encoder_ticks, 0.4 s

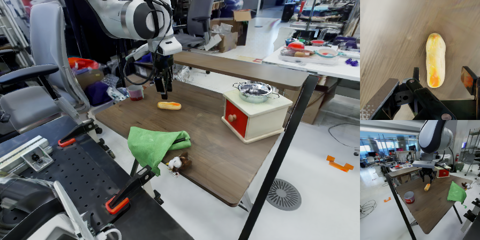R joints 16 50 -2 -95 2 146 71, 651 171 67, 1 0 -100, 84 54 0, 60. Camera 256 -353 408, 53 61 -59, 73 -68 -6
2233,2614,2028,963,2074,3709,2851,60

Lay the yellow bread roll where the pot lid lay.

2232,2648,2029,985,2068,3714,2846,60
